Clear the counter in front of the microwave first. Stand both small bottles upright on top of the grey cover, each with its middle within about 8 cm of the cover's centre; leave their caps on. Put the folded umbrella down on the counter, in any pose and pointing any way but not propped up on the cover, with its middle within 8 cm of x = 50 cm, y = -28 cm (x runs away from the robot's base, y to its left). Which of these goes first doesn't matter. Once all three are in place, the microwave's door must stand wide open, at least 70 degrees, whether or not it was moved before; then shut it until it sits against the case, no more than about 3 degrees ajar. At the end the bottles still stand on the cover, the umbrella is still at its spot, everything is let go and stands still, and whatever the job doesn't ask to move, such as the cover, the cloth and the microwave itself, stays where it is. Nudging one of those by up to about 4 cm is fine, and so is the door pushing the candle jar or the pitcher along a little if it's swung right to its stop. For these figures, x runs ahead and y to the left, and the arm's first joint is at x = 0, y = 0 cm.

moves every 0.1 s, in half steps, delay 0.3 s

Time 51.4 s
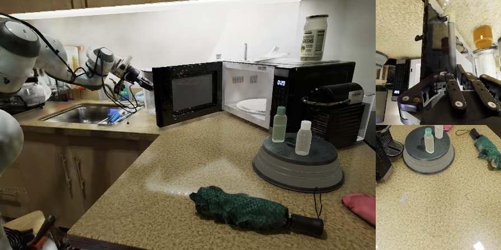C519 R463551529581558508490500599015e381505406

R502496499
R502496499
R502496499
R502496499
R502496499
R502496499
R502496499
R502496499500500500535
R503496497500500500535
R503496497500500500534
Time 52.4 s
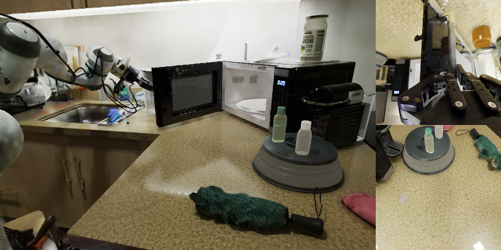C519 R462551529581558508490500599015e381505407

R503500495500500500524
R506502493498500501515
R506504493498500501505
R514504477
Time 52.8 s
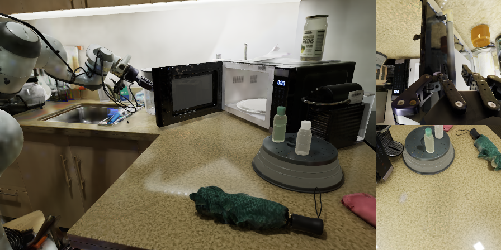C519 R462550530581557509490499599044e381505406

R522504462498498501500
R533504442498494501500
R540502428500492502500
R545504416500492502500
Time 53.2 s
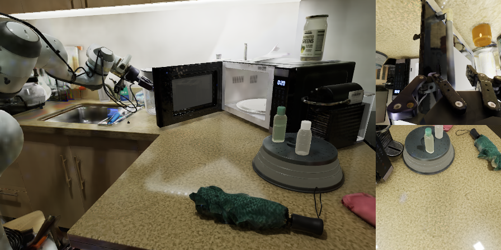C519 R464550529581557508490500600050e381504406

R547506409499490504500
R549508409499490506500
R551508410499490506500
R552508414499490506500
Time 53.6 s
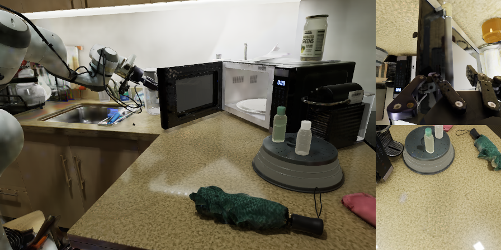C519 R472550520582556511487500599050e378497402

R555506417499490506500
R558504422499490506500
R561500427499488506500
R564498433499488506500
